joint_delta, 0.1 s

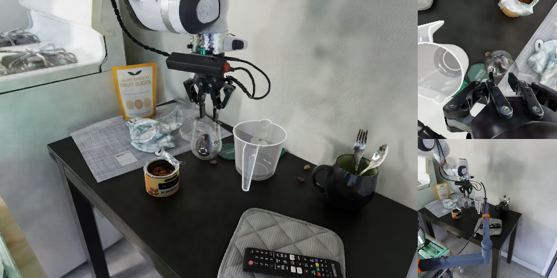R joints -9 18 13 -121 -9 141 -10, 583 29 136, 2 -3 -100, -32 95 -3, 36. Camera 94 -445 474, 61 59 -52, 71 -71 3

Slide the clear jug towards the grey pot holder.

R487497484531482468477501
